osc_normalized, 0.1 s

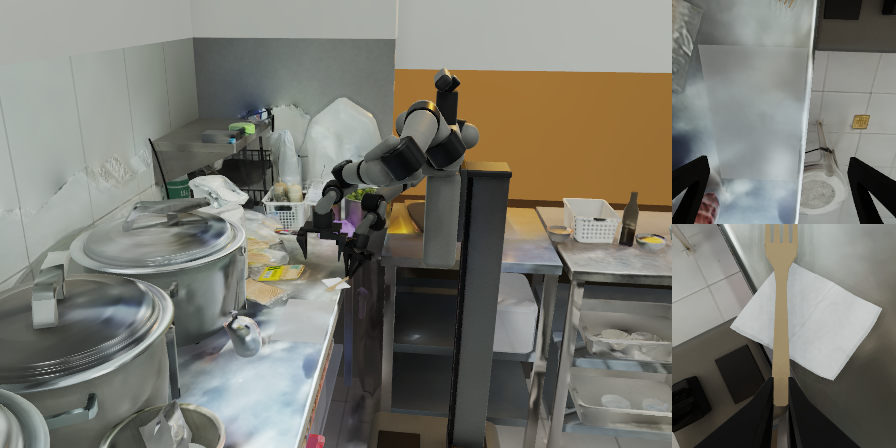R 260 -13 19, 24 47 -85, 90 -43 1, 9. L 307 196 168, 1 2 -100, -100 -4 -1, 89. Camera 19 1730 833, 15 -93 -34, -99 -16 0

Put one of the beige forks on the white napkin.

[0.000, 0.000, 0.000, 0.000, 0.000, 0.000, 0.84, 0.000, 0.000, 0.000, 0.000, 0.000, 0.000, -0.98]
